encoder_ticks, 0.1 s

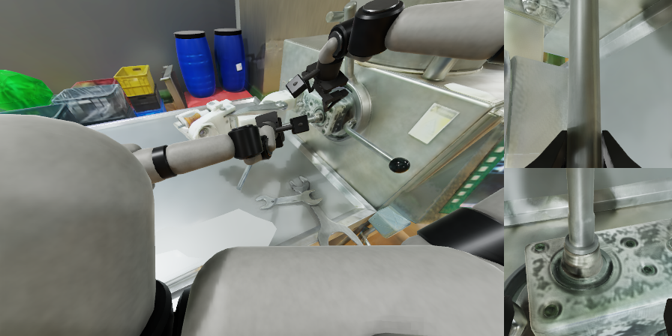R joints 35 147 87 -110 30 29 -78, 571 -155 354, 38 -16 -91, 88 36 30, 89. L joints -46 42 -61 -133 -1 54 1, 533 -27 271, 82 -41 -40, -52 -24 -82, 19. Torso joints 678. Base. Camera 64 59 566, 70 0 -72, -1 -100 0
2449,3720,3041,792,2385,2381,1164,89,1521,2526,1352,529,2036,2667,2063,19,678,0,0,2048

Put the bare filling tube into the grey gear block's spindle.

2449,3720,3041,792,2385,2381,1164,89,1519,2519,1353,534,2036,2662,2059,0,678,0,0,2048
